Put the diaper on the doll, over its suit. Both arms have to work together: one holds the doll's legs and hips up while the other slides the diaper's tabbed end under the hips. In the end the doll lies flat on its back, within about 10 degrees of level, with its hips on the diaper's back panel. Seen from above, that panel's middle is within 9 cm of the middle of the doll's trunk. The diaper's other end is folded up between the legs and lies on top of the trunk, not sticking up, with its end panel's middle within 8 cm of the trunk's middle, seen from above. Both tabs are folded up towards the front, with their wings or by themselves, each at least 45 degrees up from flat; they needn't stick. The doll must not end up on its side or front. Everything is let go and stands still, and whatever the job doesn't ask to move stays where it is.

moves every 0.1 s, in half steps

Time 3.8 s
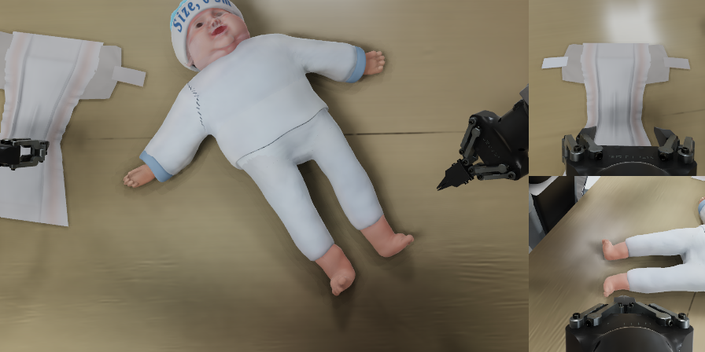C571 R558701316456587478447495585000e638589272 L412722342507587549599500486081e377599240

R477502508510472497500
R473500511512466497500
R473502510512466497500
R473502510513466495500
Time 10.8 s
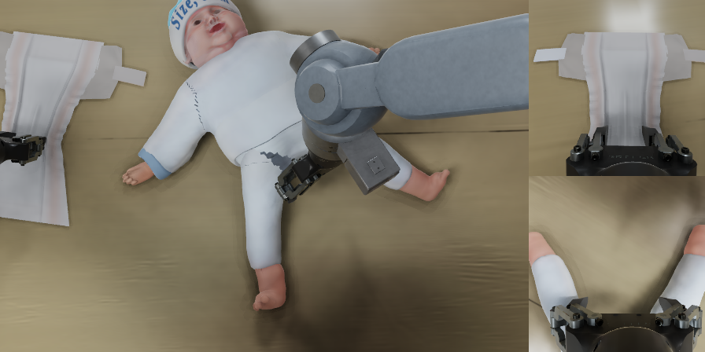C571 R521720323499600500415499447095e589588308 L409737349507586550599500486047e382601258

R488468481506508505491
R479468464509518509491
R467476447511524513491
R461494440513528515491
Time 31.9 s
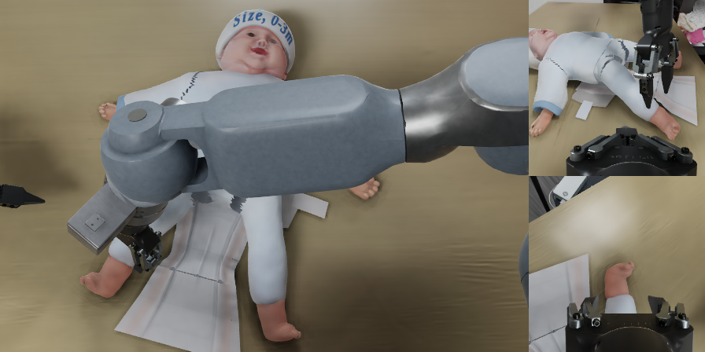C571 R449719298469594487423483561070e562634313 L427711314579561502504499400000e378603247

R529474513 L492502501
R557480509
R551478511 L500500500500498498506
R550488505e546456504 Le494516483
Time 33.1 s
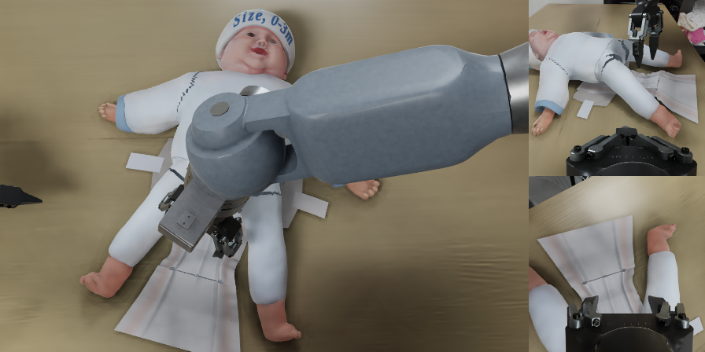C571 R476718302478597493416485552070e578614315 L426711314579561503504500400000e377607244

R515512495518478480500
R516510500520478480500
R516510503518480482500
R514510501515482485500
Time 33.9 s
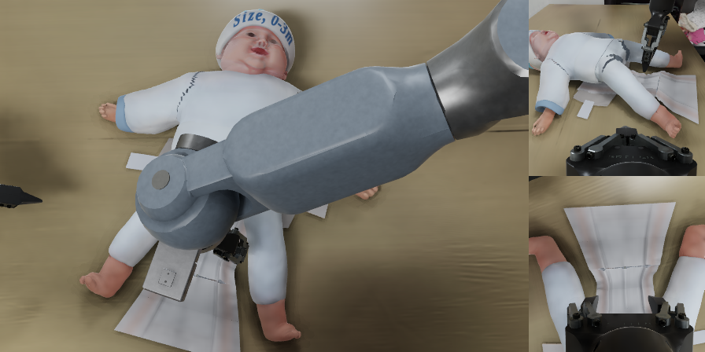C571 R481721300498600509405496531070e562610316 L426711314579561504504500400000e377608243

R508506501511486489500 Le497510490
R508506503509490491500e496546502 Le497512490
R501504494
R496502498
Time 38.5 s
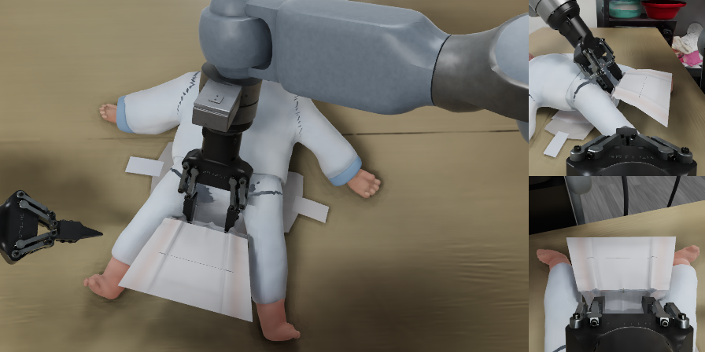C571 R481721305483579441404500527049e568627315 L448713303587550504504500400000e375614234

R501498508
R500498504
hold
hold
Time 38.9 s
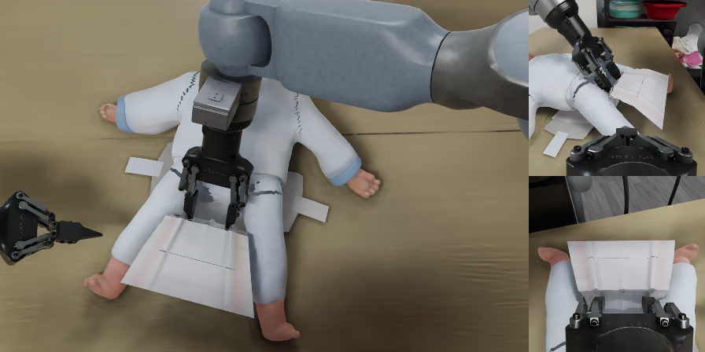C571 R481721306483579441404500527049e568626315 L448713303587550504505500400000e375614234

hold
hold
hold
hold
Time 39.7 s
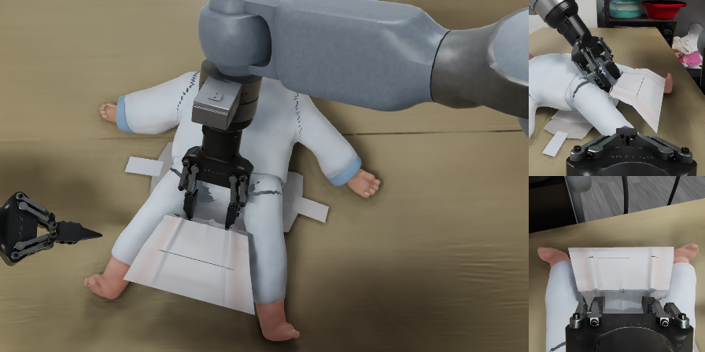C571 R481721306483579441404500527049e568626315 L448713303587550504505500400000e375614234

hold
hold
hold
hold
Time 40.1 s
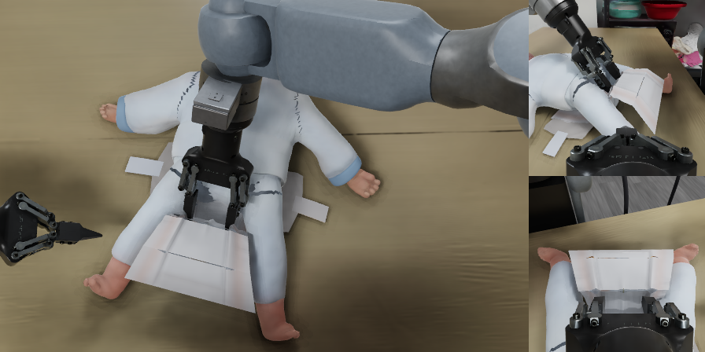C571 R481721306483579441404500527049e568626315 L448713303587550504505500400000e375614234

hold
hold
hold
hold
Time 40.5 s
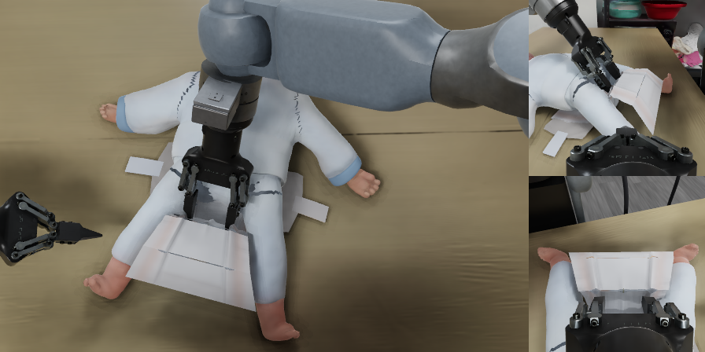C571 R481721306483579441404500527049e568626315 L448713303587550504505500400000e375614234

hold
hold
hold
hold
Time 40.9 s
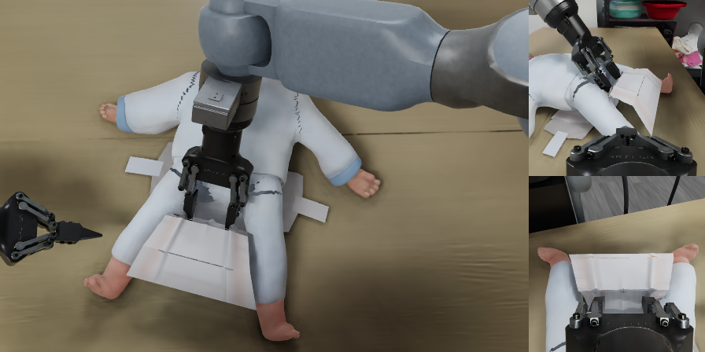C571 R481721306483579441404500527049e568626315 L448713303587550504505500400000e375614234

hold
hold
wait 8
L525516494500500496500
L549530487501500492500
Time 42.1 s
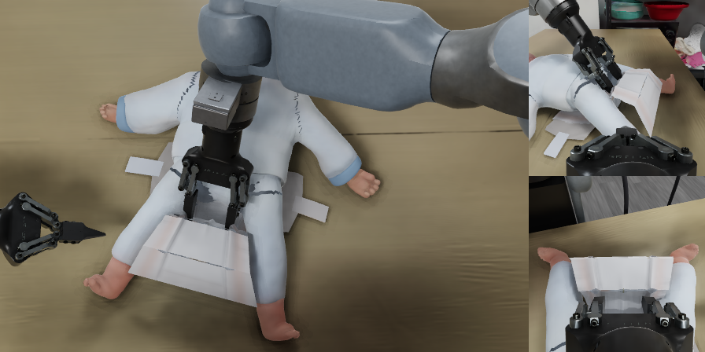C571 R481721306483579441404500527049e568625315 L450715303587548506506501400000e375614235

L552530481499504494500
Re488478503 L552526483
Re486474503 L556528485
R504500504 L564530480
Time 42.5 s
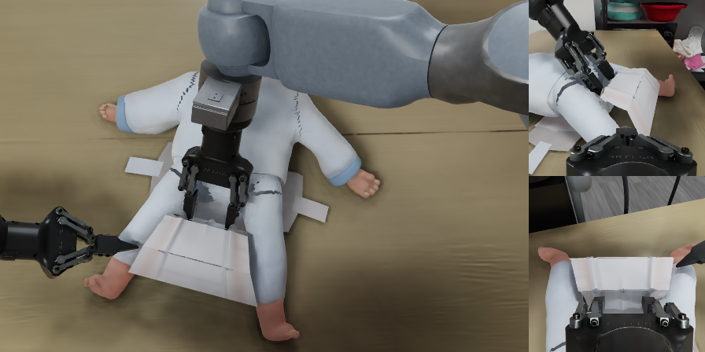C571 R481721306483579441404500527049e566623315 L460721300588547505505501400000e376615241

L562530480
L547510490e503510514
L532490497
R498500500500500500516 L518486504
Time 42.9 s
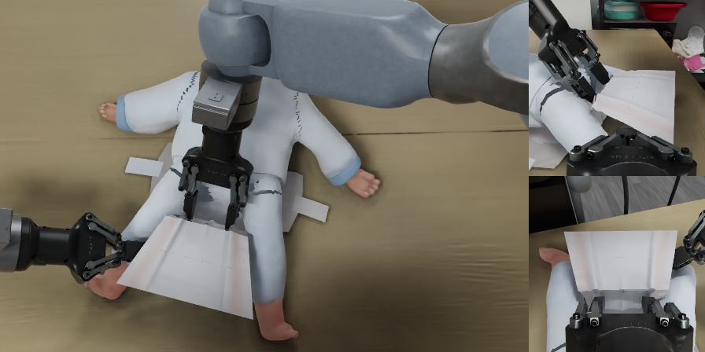C571 R481721306483579441404500527049e566623315 L468722298588547504504500400000e377617244

R500500500500500500516e490488501 L506494501
R500500500500500500514
R506502503500498498505
hold
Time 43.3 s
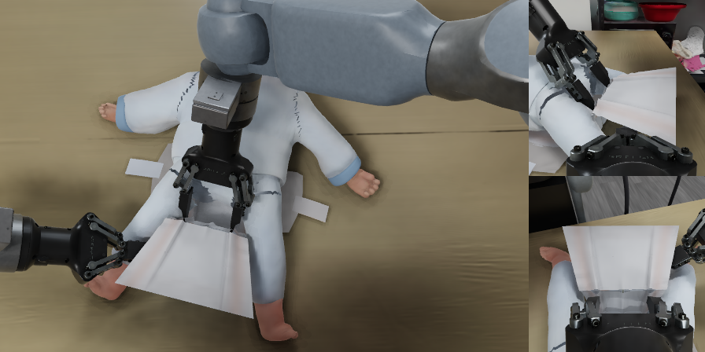C571 R481721306484579441404500526063e566621315 L469722298588547504504500400000e377617244

hold
hold
R505476513504506498500
R508448527510514497500
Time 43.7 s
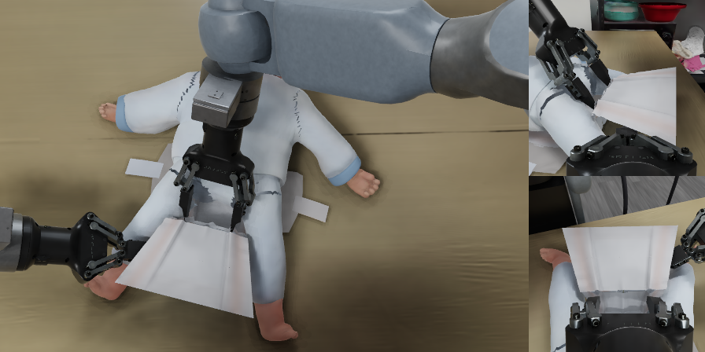C571 R481718308483580443405500530063e567619316 L469722298588547504504500400000e377617244

R511432537512516497500
R506454523508508499500
R528452527504514498500 L510474527
R555436537502524498500 L517448552
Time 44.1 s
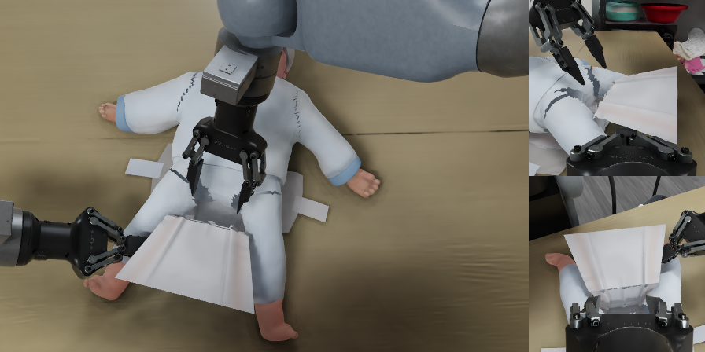C571 R486707314478583449409500541063e576610315 L469719302588547504505499400000e377616245

R564436544504526500500 L522446562502500498500
R556452527502522500500 L523462554500502496500
R549462517500518500500 L518474548
R547474512498522504500 L517478558502500496500
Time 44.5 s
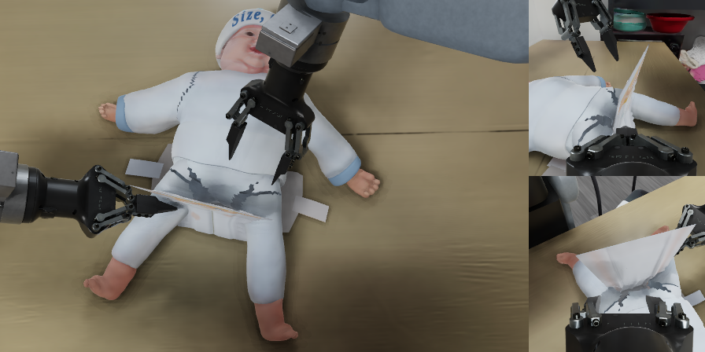C571 R497697321469584455417499555063e592602311 L473710313590544504505499400000e378615250

R546486506495526506500 L518478566503500494500
R540494500496522504500e557484475 L515486554
R539498494495526506500e563488468 L513492553
R547502490495534508500 L517494558e520512544
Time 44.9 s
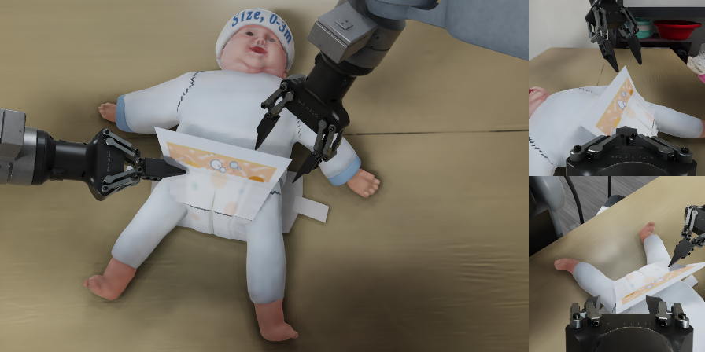C571 R506696322456581460430497571063e606601304 L477707325591542504505500400000e382615259

R555508487491536507500 L519496558e522516544
R550508483491534507500 L517502552
R548510484493536509500 L518516546
R548512482491536509500 L520524544
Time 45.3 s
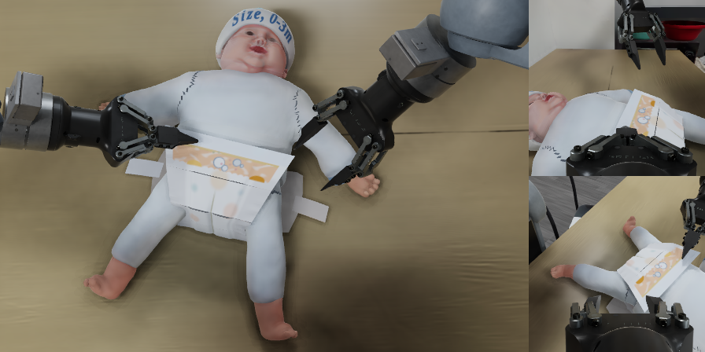C571 R516698321442576471452497588063e624603293 L480707336591542505505500400000e385617267

R538514483491530507500 L485508531
R527514487493526505500 L450484519
R523514488495524506500 L430474520
R515508489496514504500 L454482516
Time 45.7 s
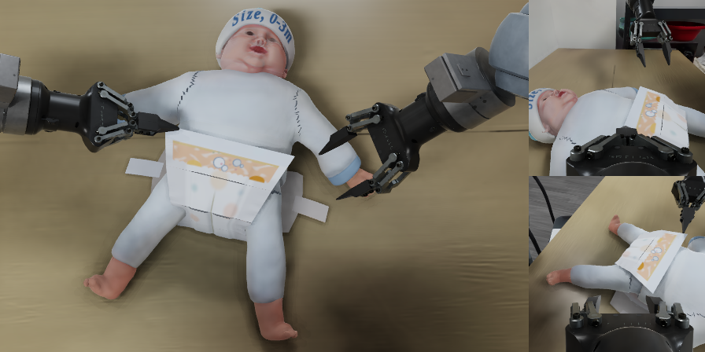C571 R522700320434572479469498595063e634606282 L472704339590542504504500400000e386617267

R513510489496514504500 L455494514
R515514493499518506500 L441498508
R523520490497522508500 L422502515
R513512489497514506500 L445506511
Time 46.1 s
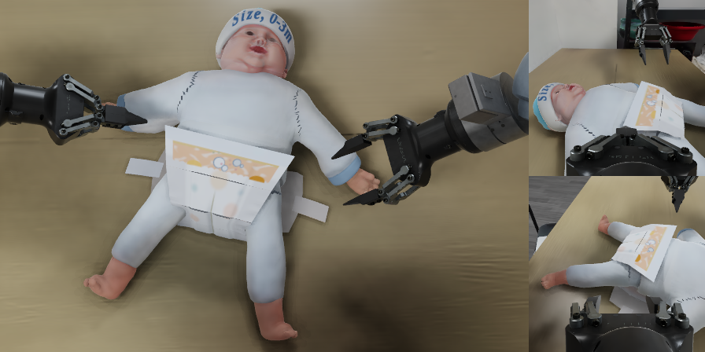C571 R526703319429569488481498598063e640609275 L461703341591542504504500400000e385618266

R511514491497514506495 L449514509
R511516493499520508495 L439520504500500502500
R517524490499522510500 L427528505499500506500
R509514487499512508500 L455518506
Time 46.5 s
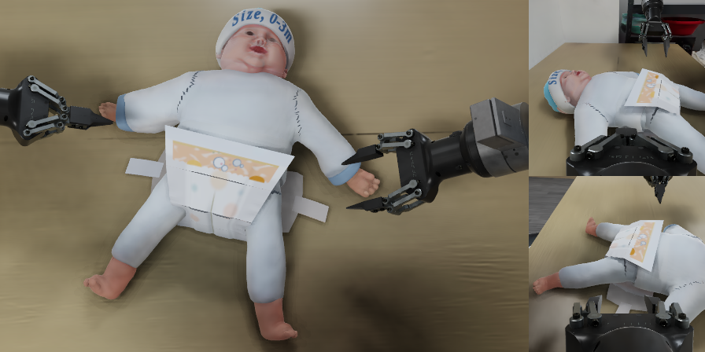C571 R528706318424565498494497600059e644611268 L449706342590544504505500400000e386620267

R509518489499514506500 L463528505500500504514
R509524495501522508500 L456540498500502504507
R511530487499522510500 L446548497499502506505
R509530485499522510492 L466558495500506504536
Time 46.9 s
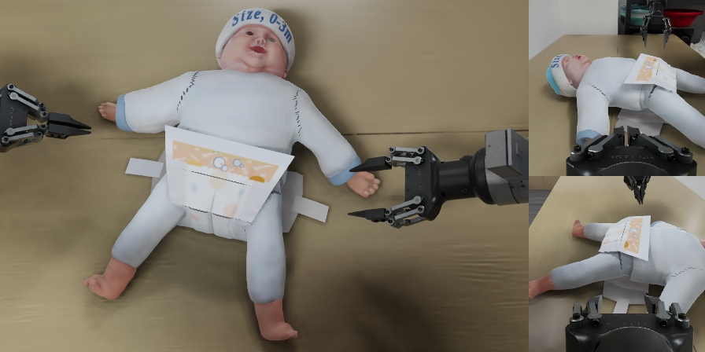C571 R530710318421560510510496599058e647614262 L440713341589546503503500400011e388624269

R509530489499522510492 L491568493500512502538
R507528487497518508494 L501568490498514502528
R505520490497512506500 L498548496500508502510
R507522493499518508500 L498524502
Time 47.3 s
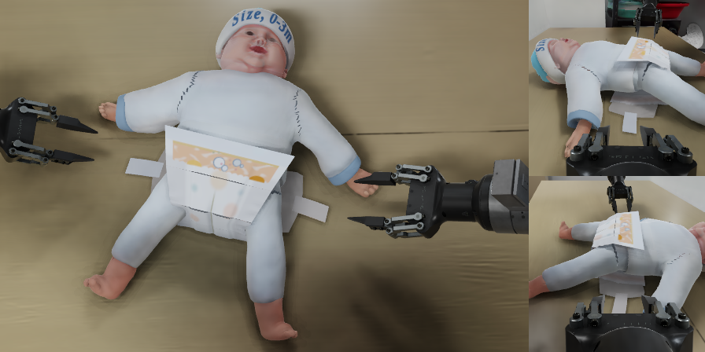C571 R532715317419555521523497597052e648616259 L439724339588547496496500400043e393632275

R511530493501524510500 L500508500
R509532485497520510500e497500510 L506502501
R505518488498510504500e494490520 L506502501
R504514496500508502492 L506502501
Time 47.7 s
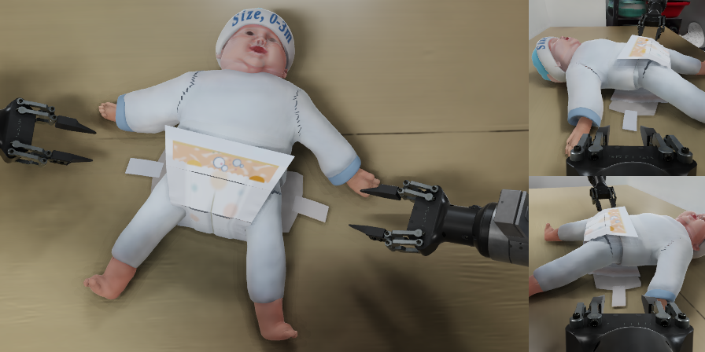C571 R534719316420551531535498594051e648617259 L439724340588547497496500400043e393632275

R502510500501512506492 L506502501
R503518492500510504495 L504502498e507496511
R505516492498508504500e492496519 Le507496511
R503512494500508504500e490494525
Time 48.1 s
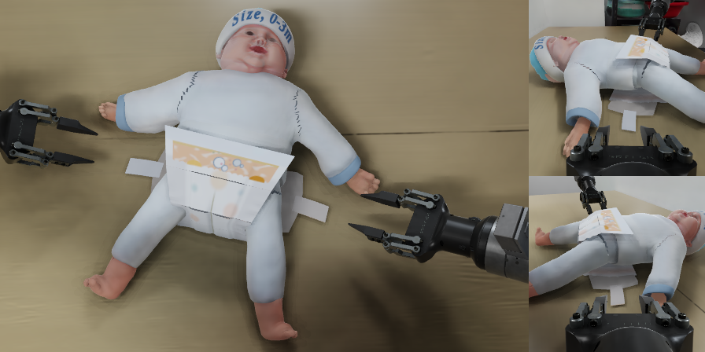C571 R534722315421548537542499591045e647617261 L439724339588547496495500400043e394632276

R504512498500508502500
R504512496500508502500
R502510496
R501506494e493496515
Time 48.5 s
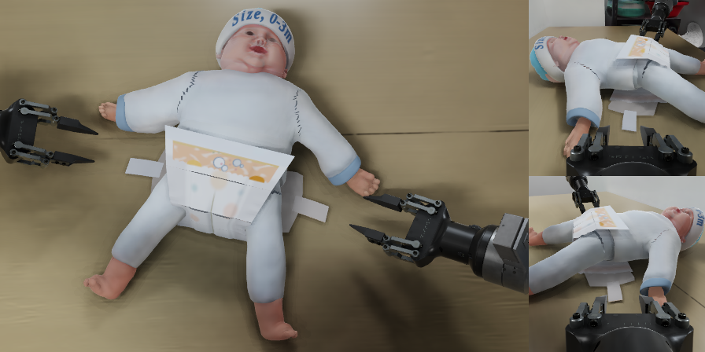C571 R535724315422547541546500589045e646618263 L439724339588547496496500400043e394632276

Re495494516
hold
hold
hold
R479520506500494502500 L523520494500504500500
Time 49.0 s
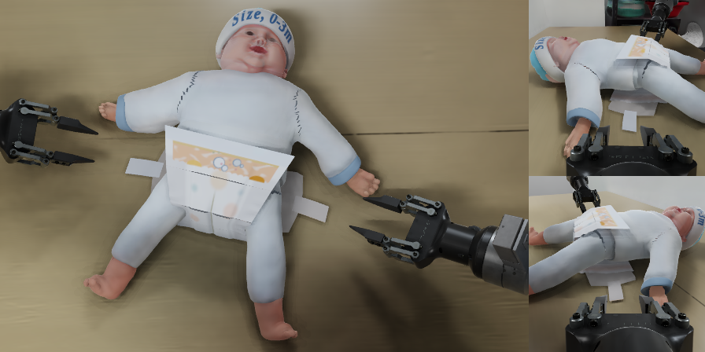C571 R534724315421547540545500589045e645618266 L440725340588547496495500400043e394632277

R457542508500488502500 L545538488500508500500
R457546510500488498500 L550544481498508500500
R465542511500492498500e453520568 L542542480498506500500
R467536511500492500500e452518564 L536540481498506500500
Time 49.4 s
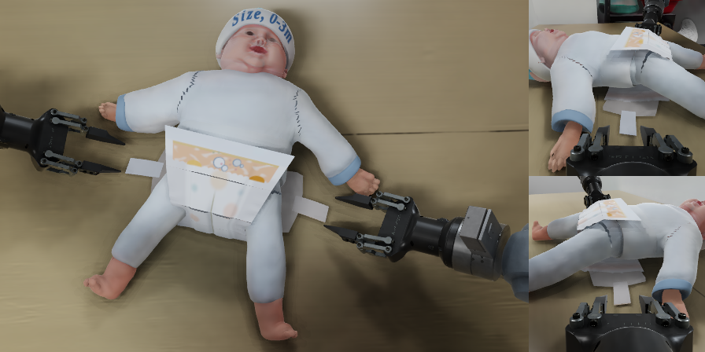C571 R525732317418546534539500592045e636622280 L449732337588546492491501400043e397635280

R475532506500492498500 L534532483498506500500
R483526506 L523526490
R483522506 L517522494
R489512505500500500460 L511516493498500502460
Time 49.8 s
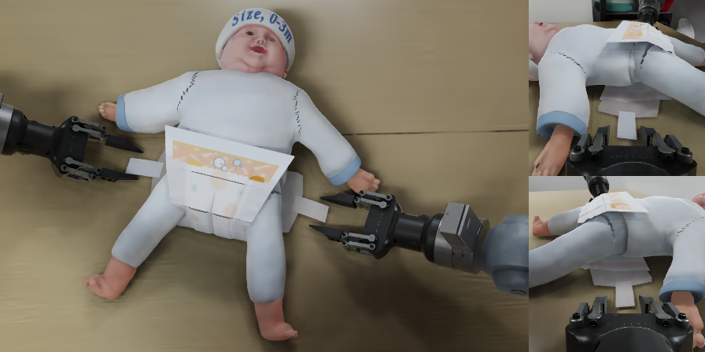C571 R520736318417546532536500593039e631625286 L454736336588546491489501401038e400637281

R500510500498500500460e489500511 L503510494498500502460
R506510501498502498468e493496507 L499508492498500502468
R508510501500500496476 L495506493498500502476
R506510501500500496476 L495506493498500502476
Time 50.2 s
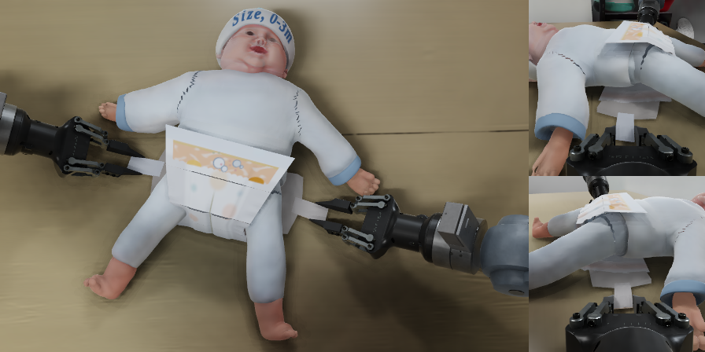C571 R520736319417546532536500593026e630625287 L455736336588546490489500401026e399636282

R506510499500500496476 L495506493498500502476
R506504499496500482490 L495500493502500516490
R506500499491500467490 L495496493507500533490
R504494498490500461490 L499490492509500537490
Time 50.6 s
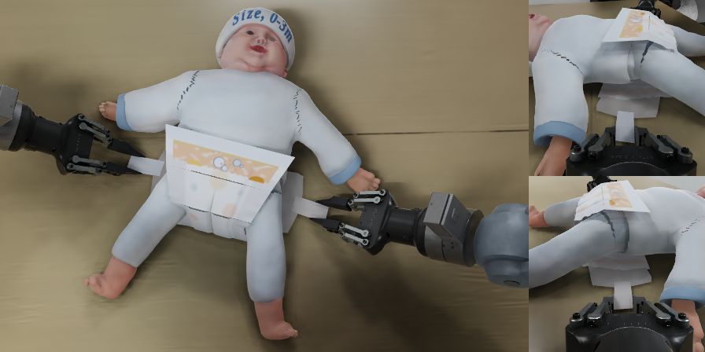C571 R520735319425559530536498593026e629619289 L455736336580560492488502401026e396626281

R502490496489500463490e477436526 L499486492509498535490
R500490496489500463490 L501484490507500535490e471432467
R500490496489498463490 L503484490507500535490e477442470
R498488500489498463490 L505484492509500533490
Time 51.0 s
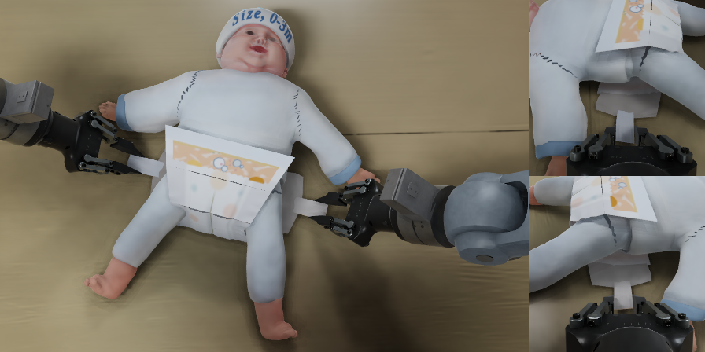C571 R520734319444579525536496593026e623608294 L455734336561579496487505401026e392611276

R498488500491498463490 L505484492509500533490
R498492500496498478490 L505486494506500519490
R500496500499498494490 L503492494
hold
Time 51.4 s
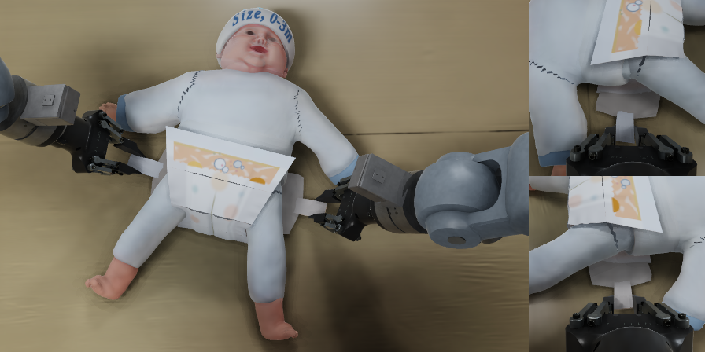C571 R520733319455587522535495594025e617603298 L455733335551586499486507401026e391605275

hold
hold
R500500500500500500519 L500498500500500500519
R500500500502500500519 L500498500500500500519
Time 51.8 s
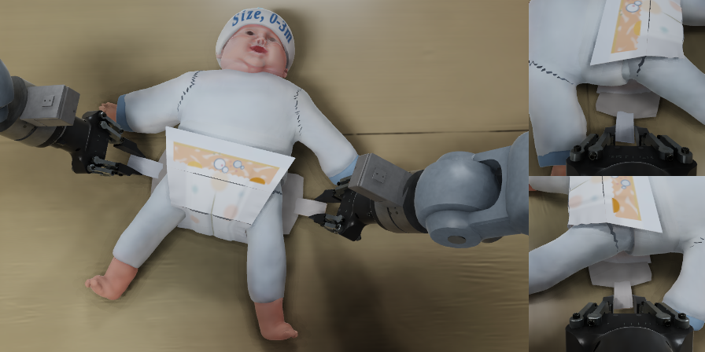C571 R520732319455586522535495594032e617603298 L455733335551586499487507401032e391605275

R500500502502500500517 L500498500500500500516
R500502498500500500506 L498498502500498500506
hold
hold
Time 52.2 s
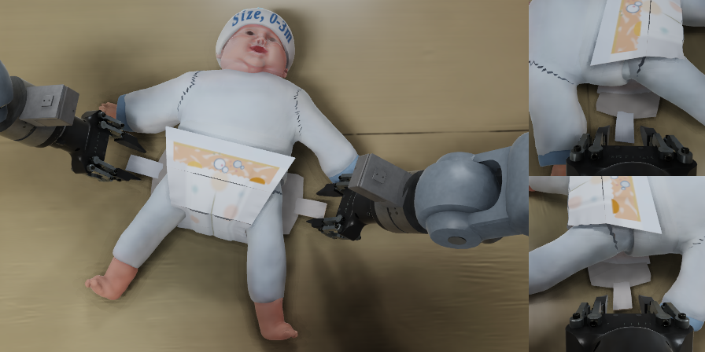C571 R519732319454586522535494594043e618603297 L455732335551586500487507401043e391606275

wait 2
R525502492505500515500 L475502508496500484500
R549504487507500531500 L451504513491500469500
R556522479505504535500 L434524516491496469500
R537526489509504533500 L450532515491496469500
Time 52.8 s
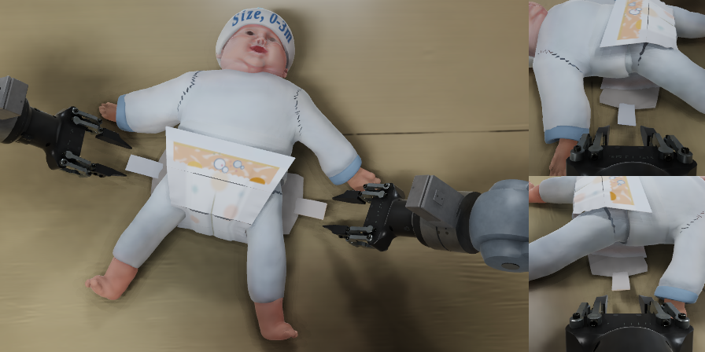C571 R526733317437573527536496593043e629607289 L449732336569572495488504401043e391614275

R521522494504502518460 L475526508496500484460
R512514499500502504460 L487518507500500498460
R499498506500500500469 L502502504500500500469
R498498504500500500488 L504502500500502500488
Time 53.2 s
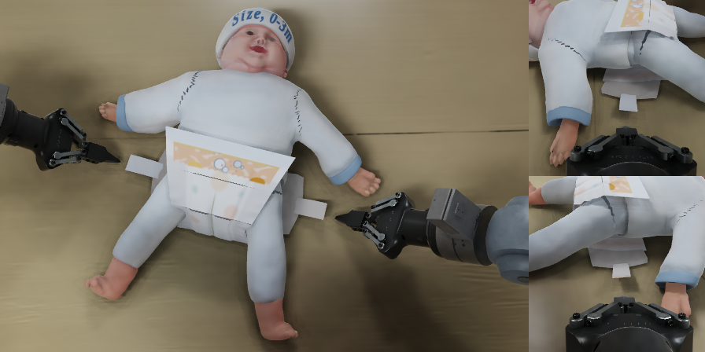C571 R528736316434569528536498593000e632611286 L446735337572569495489504401000e393619277

L504502498
R500498504 L506502499
L504504498
R473500510503500510500 L529502491497500490500
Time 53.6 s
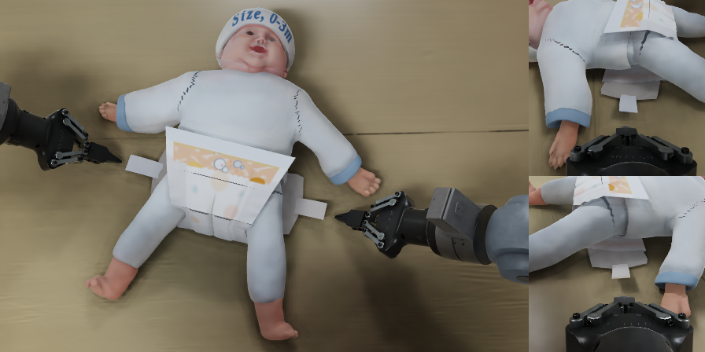C571 R527735317432568528537498593000e631612287 L448735337573568494489504401000e393620278

R446498515508500523500 L556500485494500477500
R438484514505498515500 L562484482496500484500e497516494
R445470513 L556464485e484484480
R446456517 L545452492
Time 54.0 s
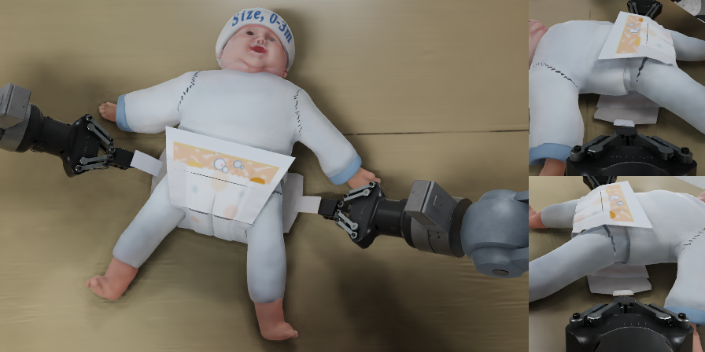C571 R516731320427562530536498593000e627615291 L459731334579561492489502401000e392621277

R457466510 L535462493
R465472507 L527472492
R465472507 L525474492
R505472492 L484474498
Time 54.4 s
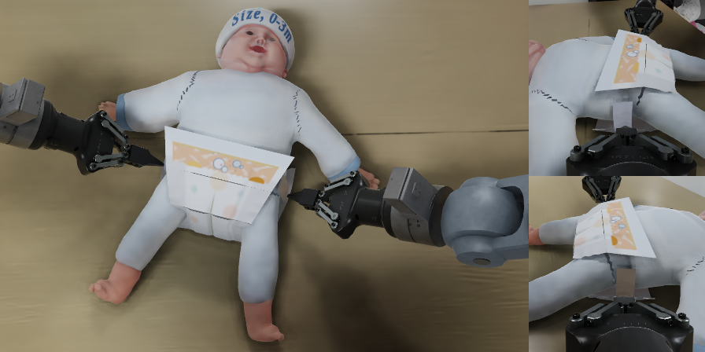C571 R510725322427562530536498593000e626612292 L465725332579561492488502401000e390617274

R542472478e551482449 L445474503
R565478470e563482432 L422476513
R540486480 L449486511e486508479
R536480481498504502528 L455480512500496502528e484508474
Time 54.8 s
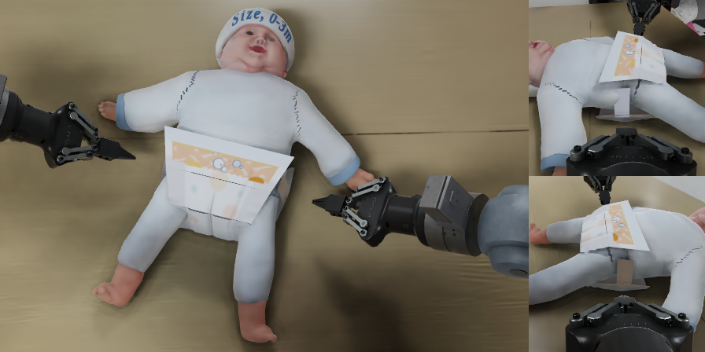C571 R519721318427561530537498593003e635609282 L455721333579561492488502401003e388617271

R549470474498508502528 L445472505498494500528
R544476476498508500522 L447474509500494500522
R543470474498506500534 L443468509500494500534
R555460471498508500529 L439458512500494500529
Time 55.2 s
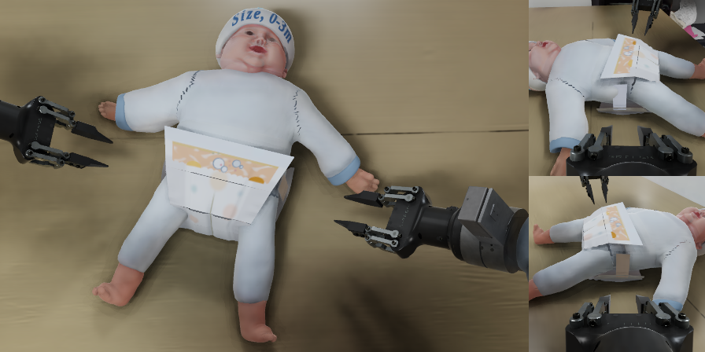C571 R530715313429562533542499591043e644606266 L445715334579561493491500400043e386616267

R563456470498510502540 L424454515500490502540
R559452469500510502532 L426456513500490502533
R534470485500506502522 L455472510500494500522
R502484498500504504509 L481490506500496500509
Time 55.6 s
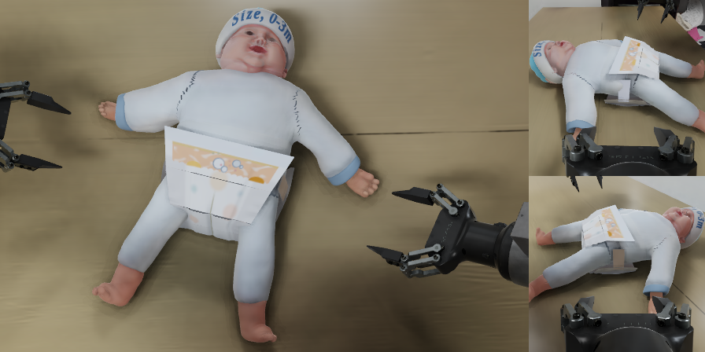C571 R539709309430562536546500589082e653610239 L434709336579561496495499400081e384614263

L496498502
hold
hold
hold
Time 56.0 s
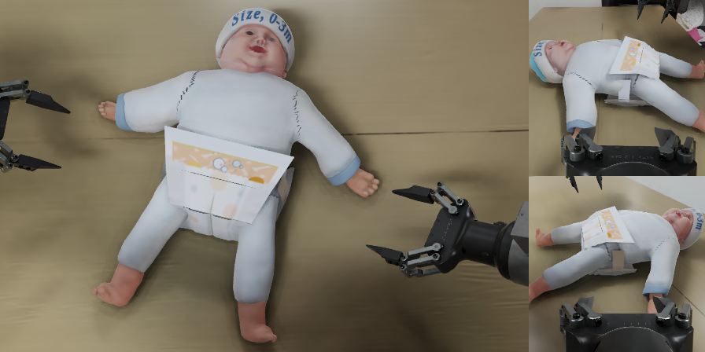C571 R539708309430562537546500589082e653610239 L434709336579561496495499400082e384614263

hold
hold
hold
hold
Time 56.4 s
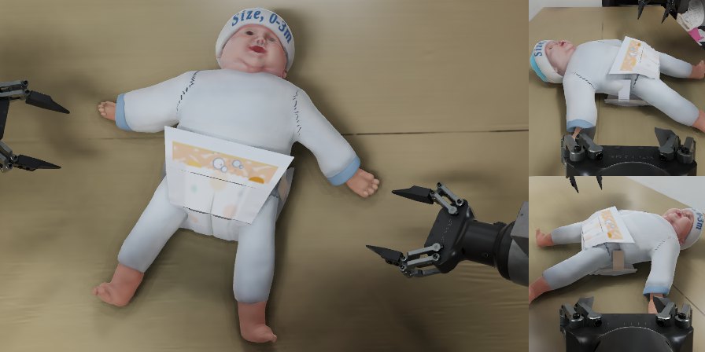C571 R539708309430562536546500589082e653610239 L434709336579561496495499400082e384614263

hold
hold
hold
hold
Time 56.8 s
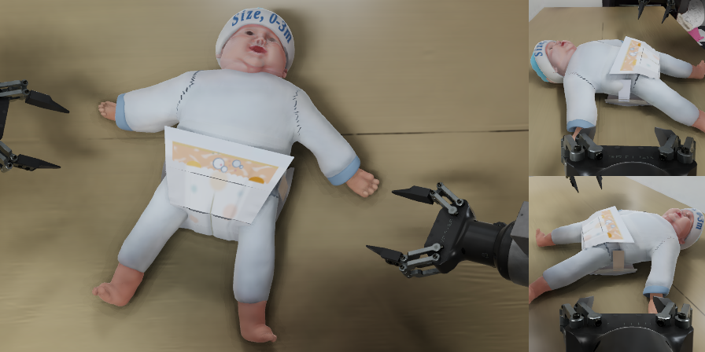C571 R539708309430562536546500589082e653610239 L433708336579561496496499400082e384614263

done
